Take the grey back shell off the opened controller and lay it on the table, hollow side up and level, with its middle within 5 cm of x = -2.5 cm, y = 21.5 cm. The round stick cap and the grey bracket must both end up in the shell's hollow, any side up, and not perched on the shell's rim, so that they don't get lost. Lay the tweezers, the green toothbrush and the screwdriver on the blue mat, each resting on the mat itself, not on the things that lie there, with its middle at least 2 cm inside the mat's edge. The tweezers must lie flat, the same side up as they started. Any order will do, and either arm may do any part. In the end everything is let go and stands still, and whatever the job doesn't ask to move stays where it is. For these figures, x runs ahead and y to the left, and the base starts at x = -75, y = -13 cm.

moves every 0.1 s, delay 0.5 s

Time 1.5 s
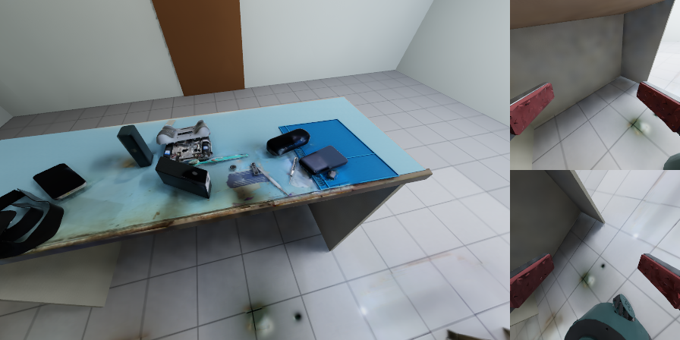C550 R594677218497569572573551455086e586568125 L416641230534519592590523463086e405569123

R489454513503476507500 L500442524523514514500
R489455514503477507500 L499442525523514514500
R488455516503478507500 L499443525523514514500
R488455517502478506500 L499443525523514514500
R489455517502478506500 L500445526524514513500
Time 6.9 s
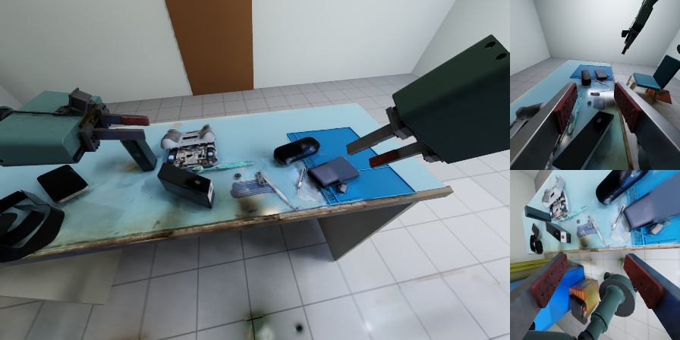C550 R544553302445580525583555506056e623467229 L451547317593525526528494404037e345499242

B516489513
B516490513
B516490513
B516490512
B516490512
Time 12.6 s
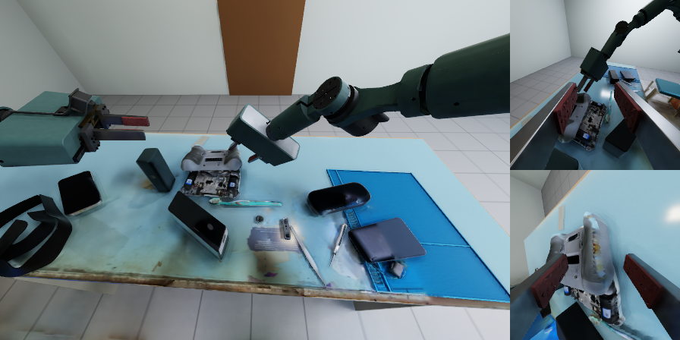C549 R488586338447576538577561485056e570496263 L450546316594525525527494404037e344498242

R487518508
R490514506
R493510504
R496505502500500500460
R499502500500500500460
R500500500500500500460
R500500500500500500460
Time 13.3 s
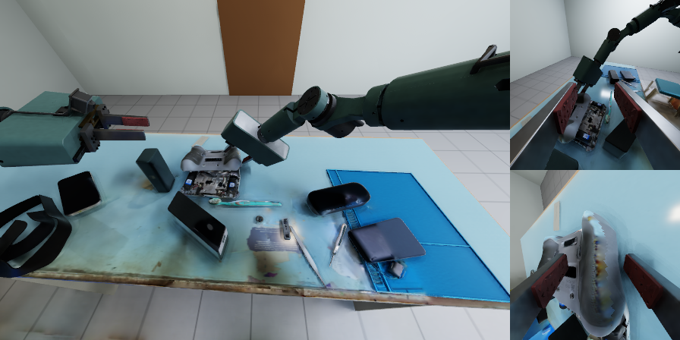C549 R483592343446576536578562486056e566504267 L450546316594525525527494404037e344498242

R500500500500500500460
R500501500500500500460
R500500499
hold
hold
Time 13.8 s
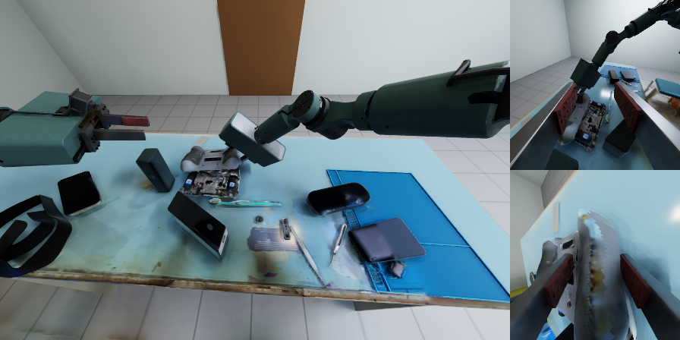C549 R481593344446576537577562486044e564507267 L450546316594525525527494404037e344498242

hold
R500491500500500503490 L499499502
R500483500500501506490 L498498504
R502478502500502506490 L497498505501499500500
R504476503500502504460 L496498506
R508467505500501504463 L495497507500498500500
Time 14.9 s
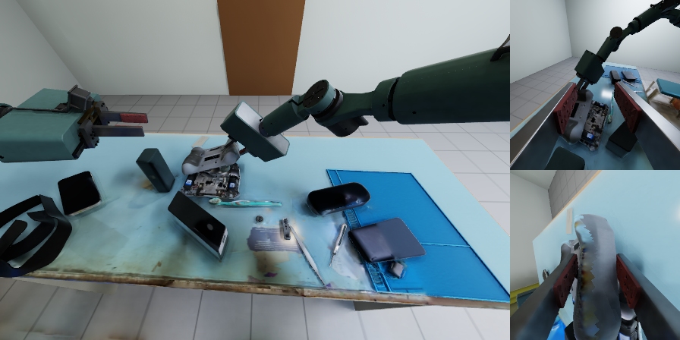C549 R483585344441572537573567485034e570502267 L449545318593524526528494404037e344498242

R506467496493506508490 L492494513500497500500
R502479493485510510490 L491494514500497500500
R498487489480512511490 L491495513501497500500
R497489488477513512490 L492495512501497500500
R497491486477513512490 L493495511500497500500
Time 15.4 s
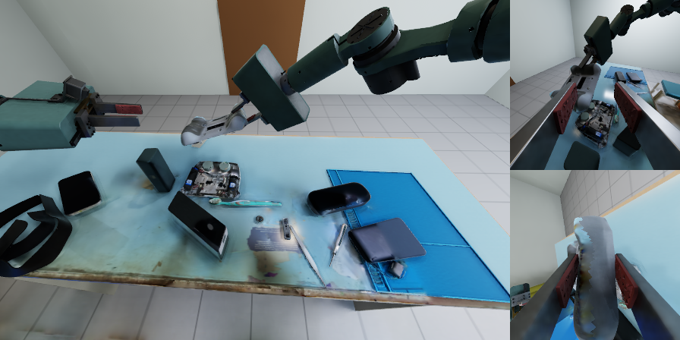C549 R490559347434565538565575484033e579491263 L445543323592524530532495405037e345498242

R496492484477513512490 L493495510
R495493483476513512490 L494496509501498500500
R494494482476513512490 L495497508
R494494482477514512490 L495497507500498500500
R494493483477514512490 L495497506
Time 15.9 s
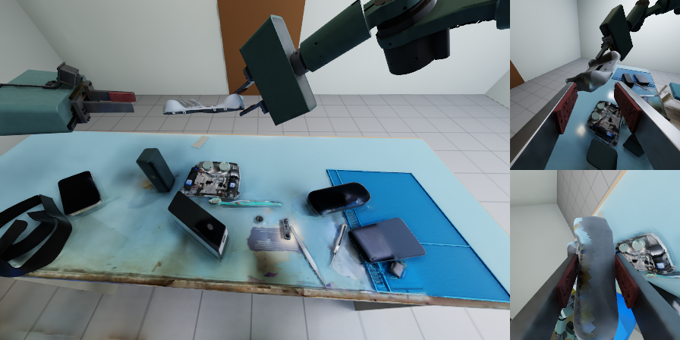C549 R489550341428562531542574448033e582487260 L441541330591524535537496407037e345497243

R495493483476514513490 L496498505
R495493482476513513490 L497498505501499500500
R494493482477513512490 L498498504
R495493483477514512490 L499499502
R495494485479512511490
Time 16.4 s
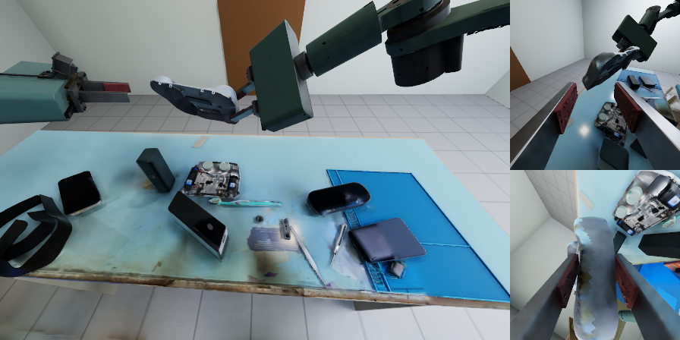C549 R486548332421557523510549413033e585484259 L437538335589523539541496409037e346497243

R496495487481510510490
R497497490487507507490
R499498494491505504490
R499498497496503502490
hold
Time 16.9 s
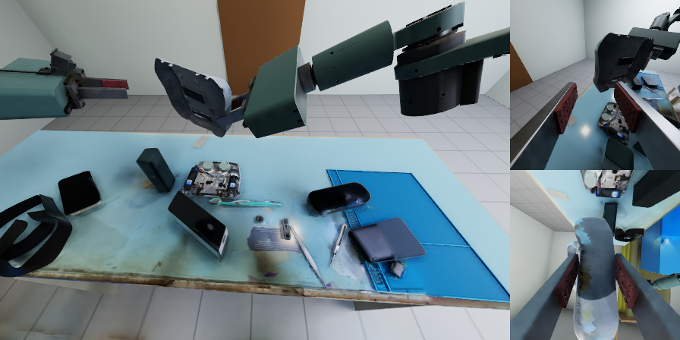C549 R483545322414547520480507402033e591482258 L436538337589523540542497409037e346497243

hold
hold
hold
L508502502500498499500
L515504503501496499500
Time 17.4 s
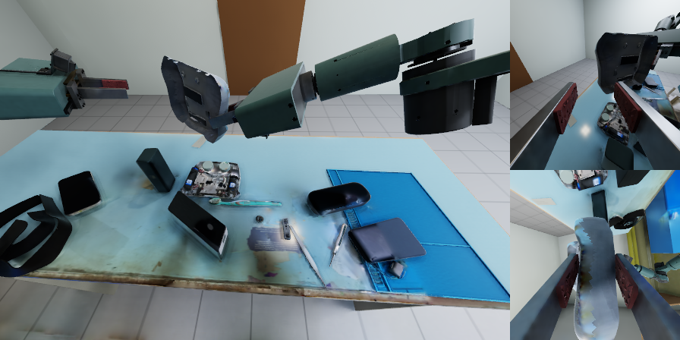C549 R482544318412542521471488405033e594482258 L436538337589523540542497409037e346497243

L524508504502494498500
L531510506502493498500
L530511509500496498500
L528509511
L523507511
L518505509
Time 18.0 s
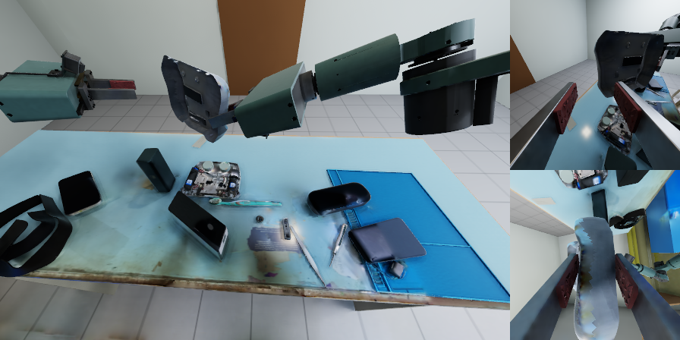C549 R482543319412542521471488405033e594482258 L441538338587521544545498411037e346498245

L513504507
L510503505
L506502503500499500464
L502501501500499500464
L500500500500500500478
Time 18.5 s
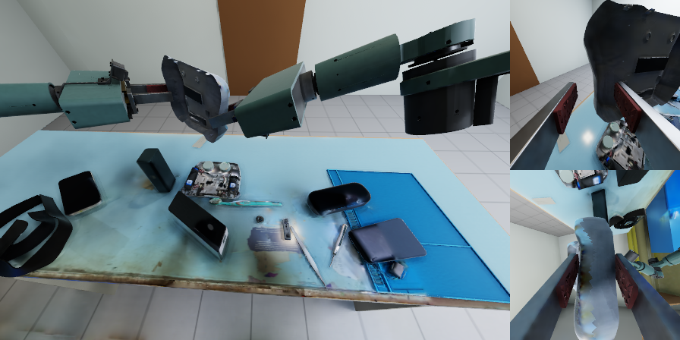C549 R482543319412542522471488405033e594482258 L455542342586519548549498413037e349505252

hold
hold
hold
hold
hold
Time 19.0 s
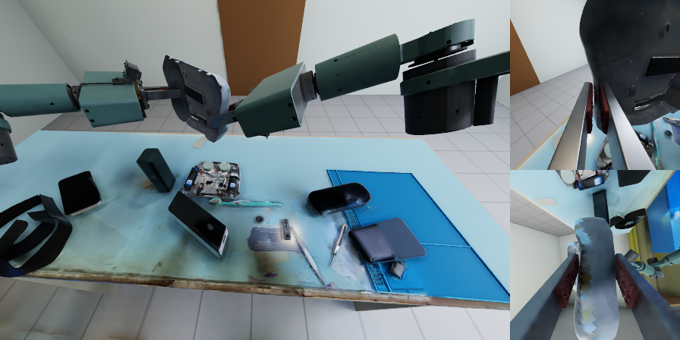C549 R482544319412542522470488405033e594482258 L458543344585519549550497414005e352506255

hold
hold
R500500500500500500522
R500500500500500500522
R500500500500500500517
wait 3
R510495498
R520490495
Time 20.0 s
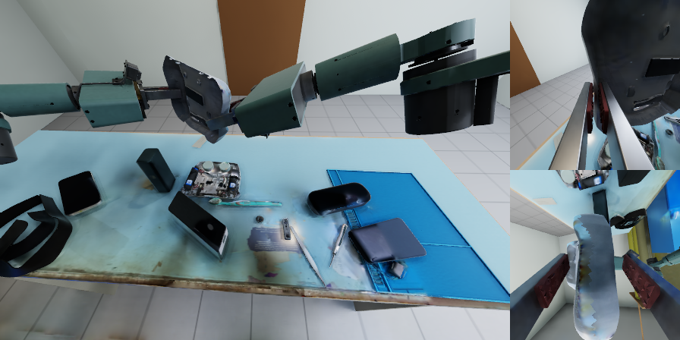C549 R482543319412542522470488405053e595481258 L458543344585519549550499413005e352506255

R532487491
R539488488
R533495487505492496500 L492502492496500504497
R523504487511483492500 L485505484492500509497
R517510487514478490500 L475504475489501515497
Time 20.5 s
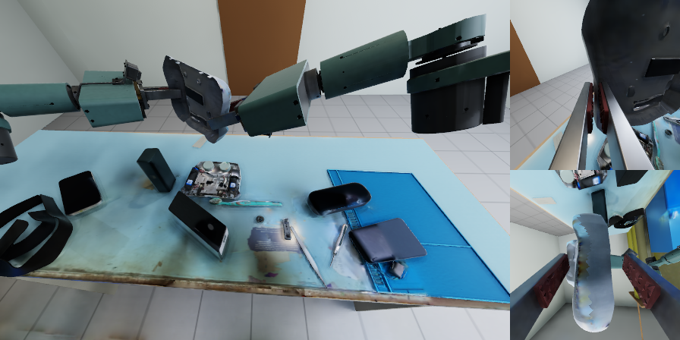C549 R484542318412542522471488405054e597480257 L458543344585519549550498413005e352505255

R515512486515477489500 L468506467486501519497
R513516484516476488493 L462506462484501522497
R511518484516475488493 L460508459482501523497
R511520484516475488494 L459509459481500522497
R511520484516476488500 L460509461481498521497
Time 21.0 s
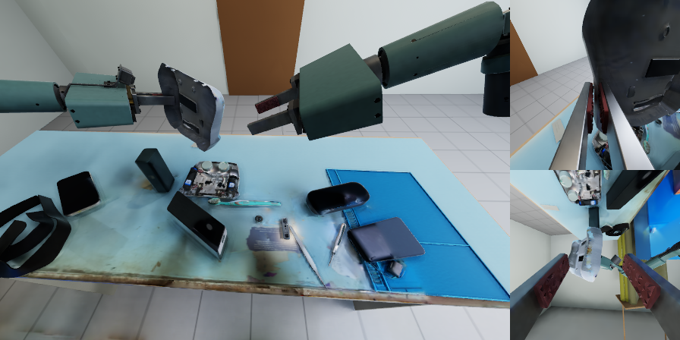C549 R500540311412547512486499401054e605476251 L453546340583532546551493414005e355496250

R511520484516476488500 L465509466480490515497
R511520483515476488500 L469508470480481510497
R511519483515475488494 L471507470480479509497
R511519484516475488495 L471507470480480509497
R511519485516476489495 L471509471480480509497
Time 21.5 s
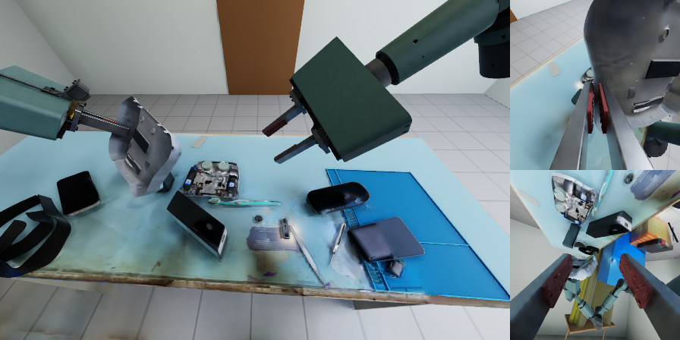C549 R507550302427567489538528412046e598476252 L431553317560576525555483418004e378467233

R512519484516476488500 L471510471480479509497
R512519484516476488495 L475514474480479508497
R511519485516476488500 L479517478480480508497
R511519485516476488500 L484527483487488505497
R511519485516475488500 L487536486495496502497
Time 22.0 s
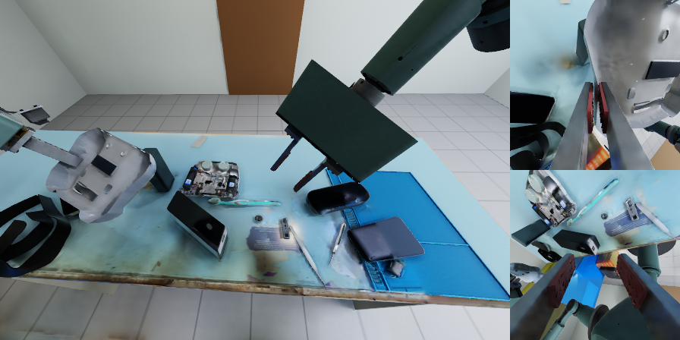C549 R512560294448584484575536445040e591474250 L417557303540591512582470450004e396461228

R511519486515475488494 L492542492
R510520487515476488494 L497545497
R508521489515477489495 L499542499
R508522490515478490500 L500540499
R506530492508488494500 L501530499
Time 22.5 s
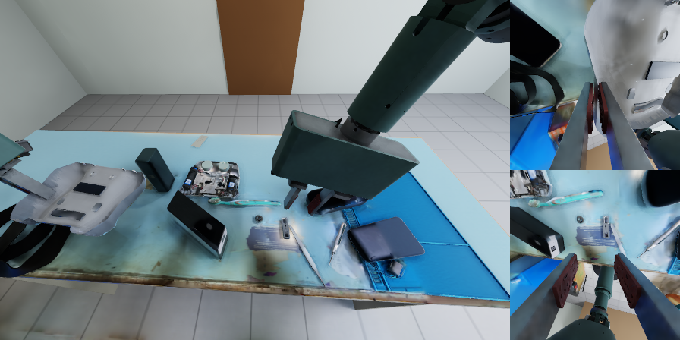C549 R518570286475597493597525495036e581470241 L406567291527596495595472487004e406463234

R505537493502497498500 L501521499
R503531496 L500516500
R501521498 L500513501
R500510500 L500507500
R500503499
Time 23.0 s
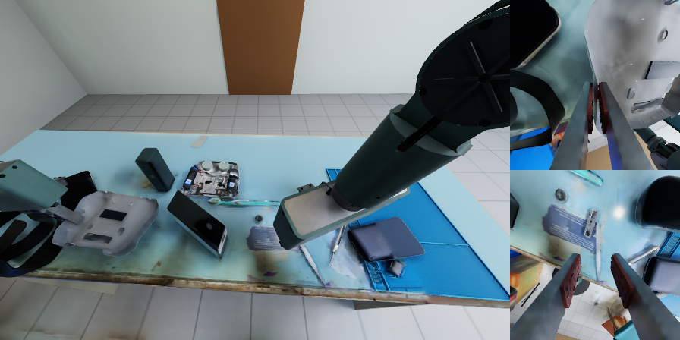C549 R523582280494599512592501538029e572467231 L403589290527596494595473488004e400467243

hold
hold
hold
R503505497 L500500500500500500519
R506510493 L500500500500500500519
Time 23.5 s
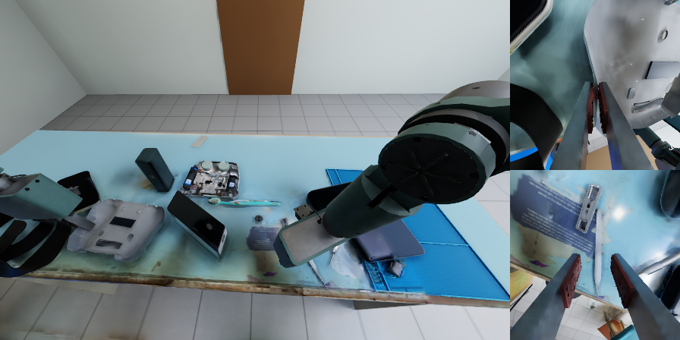C549 R524593278494599513592500540029e568470235 L403595290527596494595473488004e398470247

R505513494 L498490501500500500510
R502514497 L495479501
R501512499 L501470502
R500509500 L509465503
R500504500500501500471 L515464504
R500501500500501500471 L518466503
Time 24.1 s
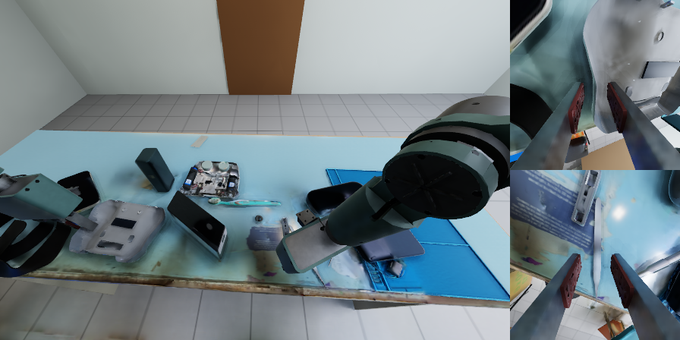C549 R525596277494599514592500540029e568470235 L404595290527596493595472488023e398470247

R501499498499501500485 L514475502
R501498499500500500492 L509483501
R500499500500500500492 L505492501
R500500500500500500492 L501498501
hold
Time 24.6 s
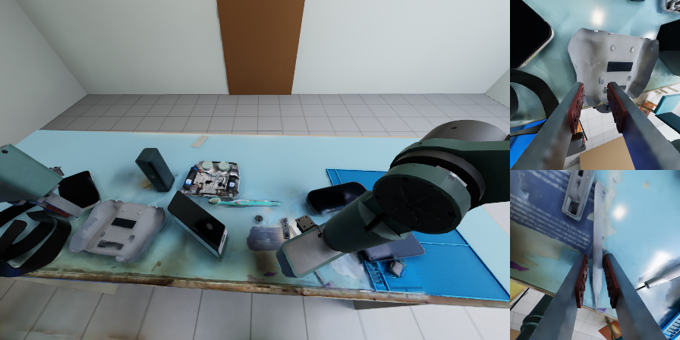C549 R525600276494599514592500539012e566472237 L407579291528596493595472489023e402465239

hold
hold
R500490500 L512501500501506501500
R500479500 L523502501503512501500
R503466502 L537503502504519500500
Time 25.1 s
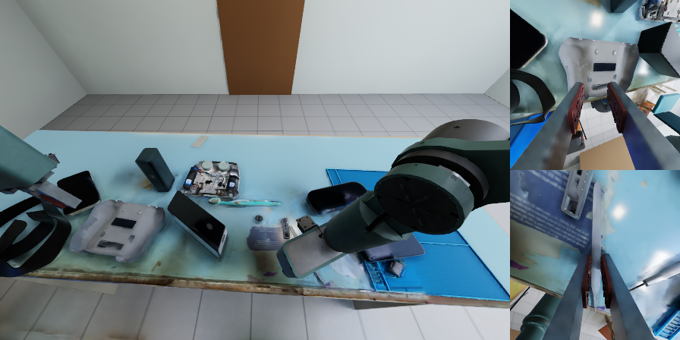C549 R525600276494599514592500539009e566471236 L411572291527596494595472488023e406463235

R506459503 L548504502505524500500
R516463508500502500492 L555505502506529500505
R525469511500504500492 L558505503507531501505
R538481517500506501492 L559506503507531501500
R548491522501508501492 L559506503507531500500
R554497523500509500492 L559506502506531500505
R554499523500508500492 L559506502506531501505
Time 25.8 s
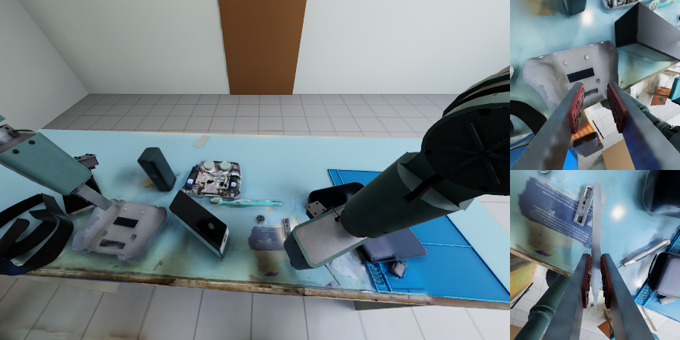C549 R528585277495599513592500539009e572466230 L429573292525597492586475456024e410464235

R555500523500508500492 L560507502507531501500
R555500523500508500492 L560507502507531501500
R555500523500508500492 L559507502506531501505
R554500523500508500492 L559507502506531501505
R553503523500509500492 L551511501506529500500
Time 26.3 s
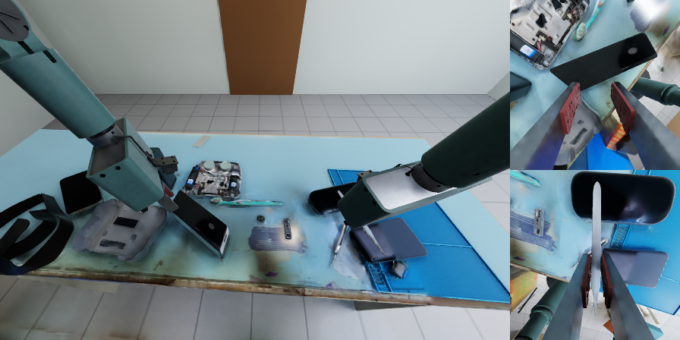C549 R550578287496599514596500527009e587462228 L460576294519598493548484414031e420470240

R552505522500509500492 L543516501506528500500
R540513516500506500492 L529526501503516501500
R528520512500504500492 L518534499500504501500
R515529506 L507529499
R506535502 L502521500
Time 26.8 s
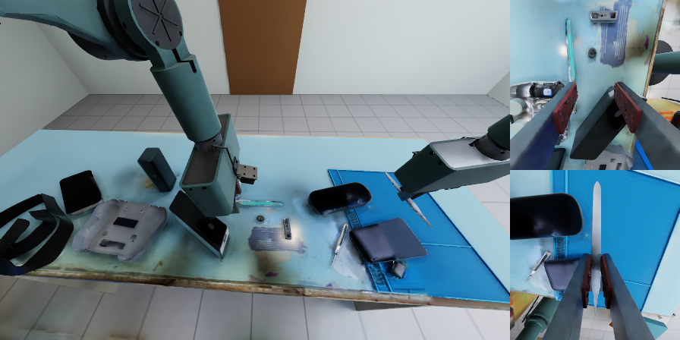C549 R579578299498599515599500513009e602464232 L492578295515599496492497400037e435480246

R501531499 L500511500
R500523500 L499503500
R500517500
R500513499
R500507500
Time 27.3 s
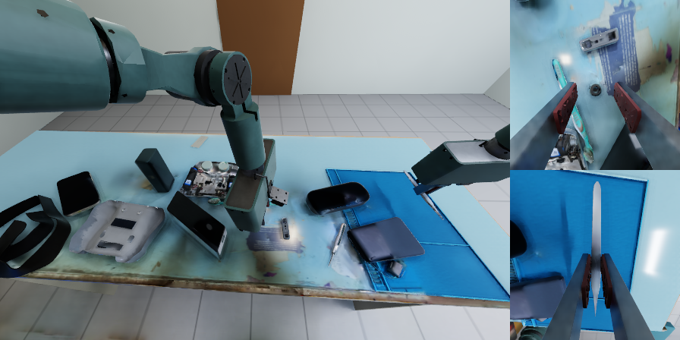C549 R595588305500599515600500504009e610469239 L503592295513599497473500404037e444491251

hold
hold
hold
hold
R499500500500499500514 L496505500
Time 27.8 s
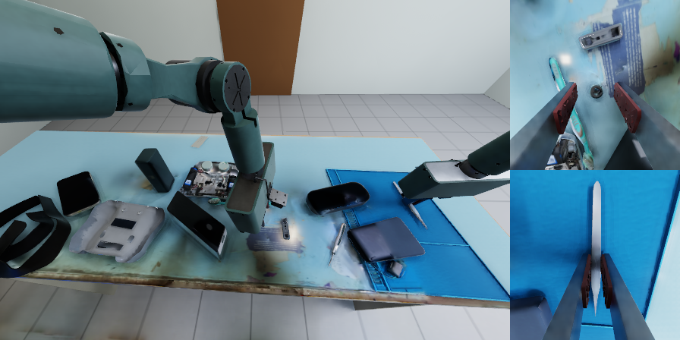C549 R596599305500599515600500504009e610474246 L503593295513599497473500404037e444491251

R500499500500500500511 L492510500
R500489500500500500505 L494512500
R499479500 L497512500
R496468499 L499510500
R493460498 L500509500
R483464493500505500500 L500505500500500500464
R475471489500510500500 L500501500500500500464
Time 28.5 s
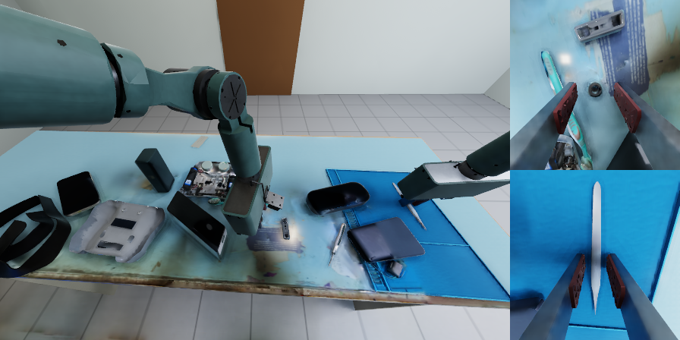C549 R596598305500599514600500505020e610473245 L501596295513599497473500404037e443492252

R462483482500514500500 L500500501501500500478
R453493479500517500500 L500500500501500500483
R448498476500518500500 L499500500500500500483
R447500476500518500500 L499500500500500500483
R447501476500517499504
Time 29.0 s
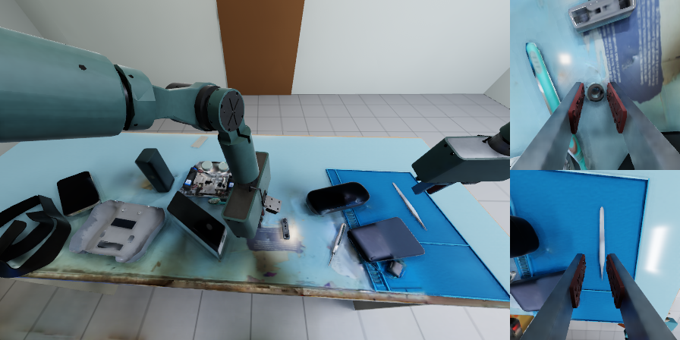C549 R591582303500599515600500499020e604467236 L501600295513599497473500404020e443493253

R448501476500517499500
R455506479500517500500
R462512482500516500500
R475521488500508499500
R485528493
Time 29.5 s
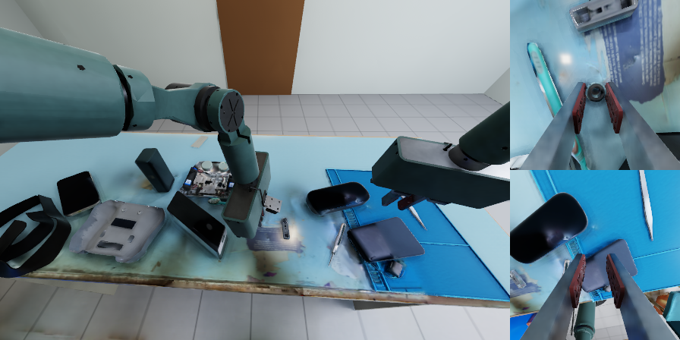C549 R562579291505599513593501463022e579464226 L501600295514599498473501404019e443493253

R494525496
R498518498
R500509500
R500502500
hold
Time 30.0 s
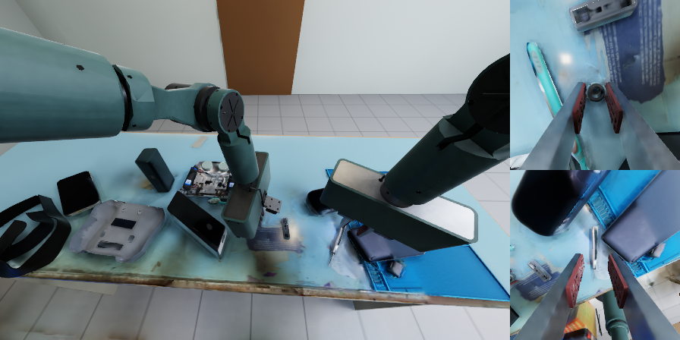C549 R545585283507599512583500445023e561467221 L501600295514599498473501404019e443493253

hold
R499507498500501500500 L500489500
R499513496500502500500 L500477500
R500515497 L496465500
R500514499 L493456500
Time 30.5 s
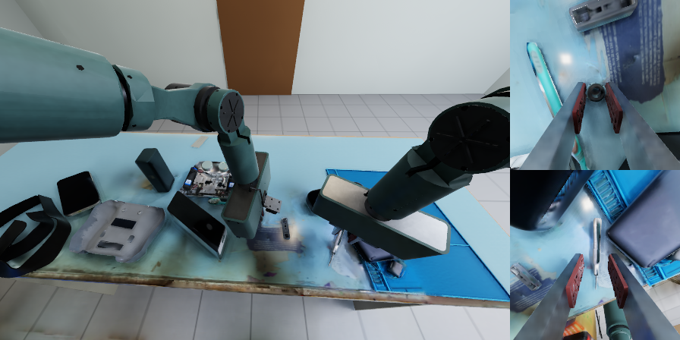C549 R544592282508599512583500445023e558470224 L501600295514599498473501404019e443492253

R500511500 L484461499500508499490
R500508500 L477471498500516499490
R500504500500500500477 L467483497500523500490
R500501499500500500477 L460490496500529500490
R499500500500500500490 L455495495500530500490
R500500500500500500491 L453498494500530500490
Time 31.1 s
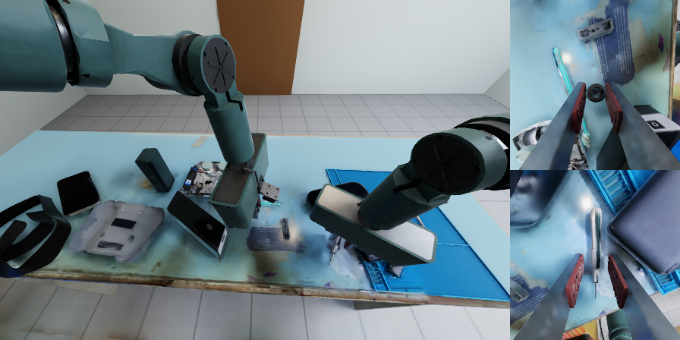C549 R544598281508599512582500443023e557472227 L498585295513599497470501405019e439486250

R500500500500500500491 L452499494500530499490
L452499495499530499490
L452499495499530500490
L452500495500530500490
L454501495500530500490
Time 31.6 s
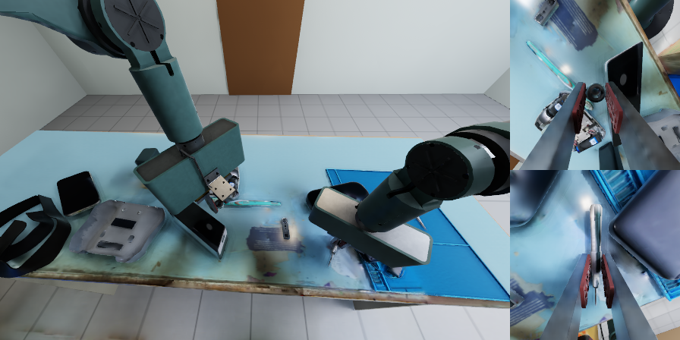C549 R544599282508599512582500443010e556473228 L475579293509599491425501434019e419480253

L457502495500530500490
L464506496500525500490
L470509497500519499490
L481519498500510499490
L490527499
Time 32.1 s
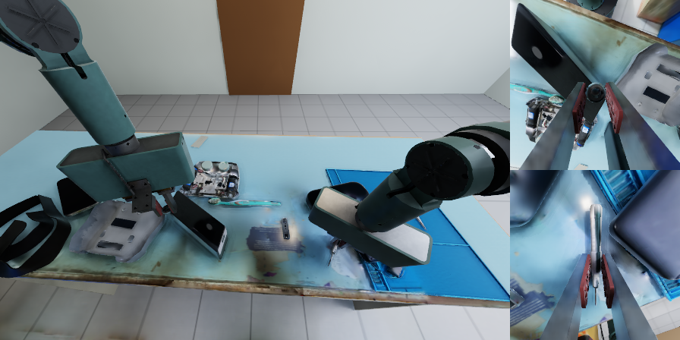C549 R544599282508599512582500443010e556473228 L452579290503599488402500481019e399479255

L495527499
L499524499
L500518500
L500514500
L500507500
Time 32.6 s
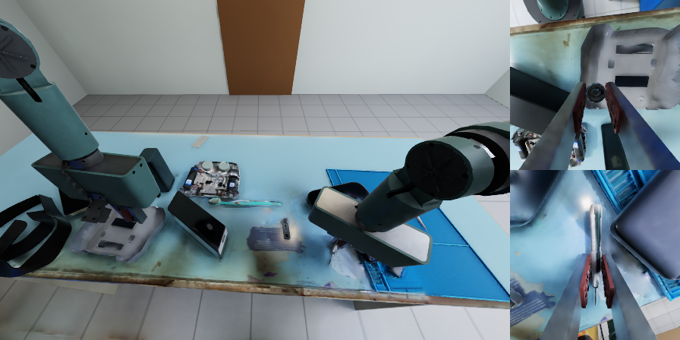C549 R544599282508599512582500443010e556473228 L437585289499599488401501516019e386482256

L500502499
hold
hold
R500490500 L500500500500500500514
R500479500 L500500500500500500511
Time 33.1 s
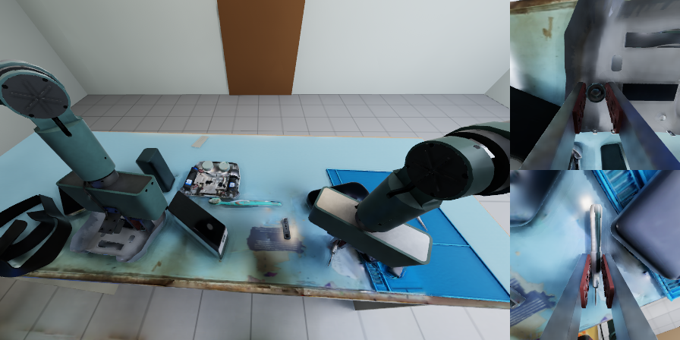C549 R544599282508599512582500443010e556472228 L436595289499599487401501516019e386486260

R503467502 L500489500500500500506
R500500500 L500500500500500500500 B500500500
R500500500 L500500500 B500500500
R501494497
R500494502
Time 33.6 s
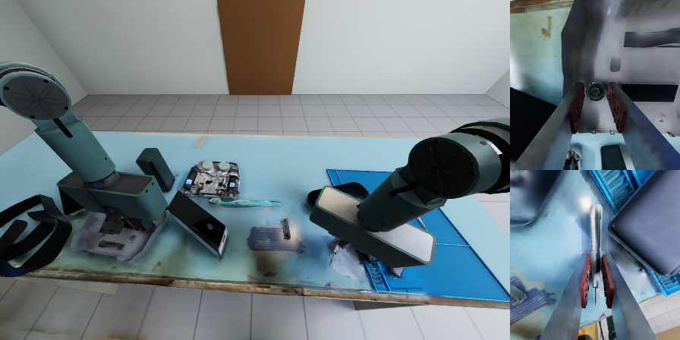C549 R544597281508599511582500443010e556472226 L436595289499599488401501516026e386486260

hold
hold
R501489500 L501489500
R501478501 L501478500
R509472507500498500491 L508472501500502500500
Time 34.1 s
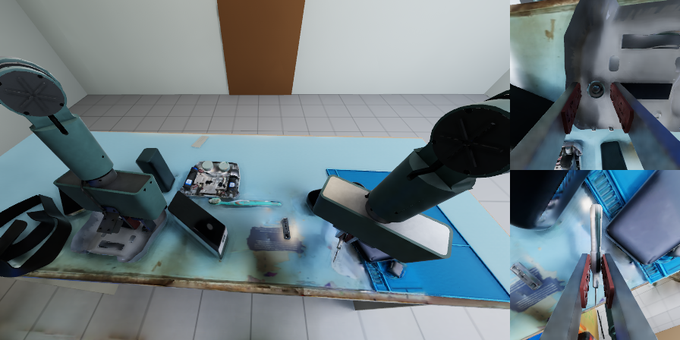C549 R544592282508599512582501443010e558469222 L436593289499599488401501516029e386485259

R518471512500495500491 L516470502500503500500
R532480521500487500491 L518479501500515500500
R543489528500479500491 L517489501500526500500
R549496531500478501491 L520495501500529501500
R551499533500479501491 L523497501500530501500
R551501533500479500491 L526499501500531500500
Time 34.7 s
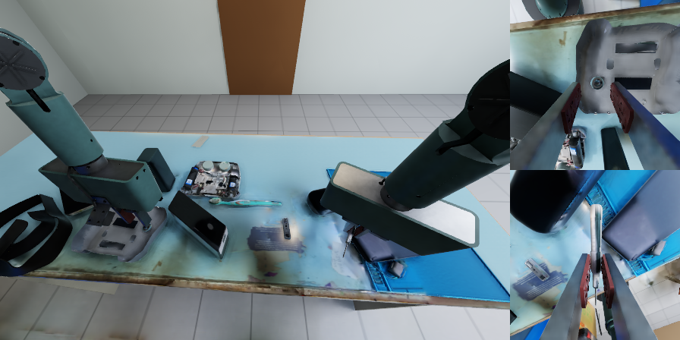C549 R547583283508599511584500445010e562467221 L438584289499599488402501517029e387483257

R550503532500478500491 L527501501500531500500
R540511525500483501491 L528501501500530500500
R531519519500488501491 L529501501500530500500
R518529510499494500491 L529502501500531501500
R507535504 L529502501500531501500
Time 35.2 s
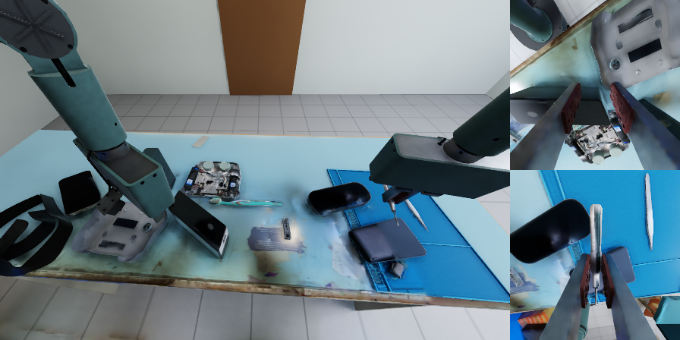C549 R571579298503599513598500481010e585464230 L449579289493599490421500561029e396483259

R502531500 L529501501500530500500
R501525499 L528501501500530500500
R500518500 L528501501500530500500
R500513500 L529501501500530500500
R500507500 L529501501500530501500
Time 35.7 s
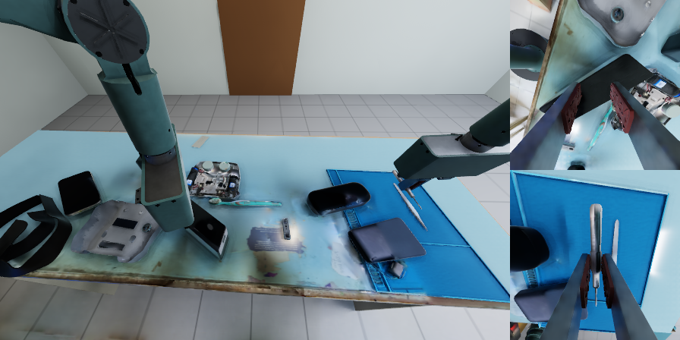C549 R588588309500599514600500504010e602470242 L464579290488599496468500595029e409488262

R500502500 L529502501500530501500
L529502501500531500500
L529501501500531500500
L529501501500530500500
L529502500500530500500
